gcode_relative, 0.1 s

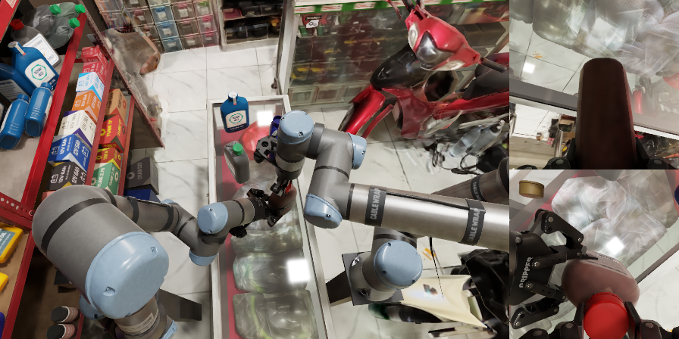R 262 -124 203, 0 0 -100, 75 -66 0, 39. L 250 -101 91, 35 -63 -69, 88 48 0, 50. Camera -113 -11 1025, 47 -3 -88, -9 -100 -2

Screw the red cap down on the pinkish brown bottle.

T1 G91 G1 X0.0 Y0.0 Z0.0 A0.0 B0.0 C-8.7 S0.2
T2 G91 G1 X0.0 Y0.0 Z0.0 A0.0 B0.0 C0.0 S10.9
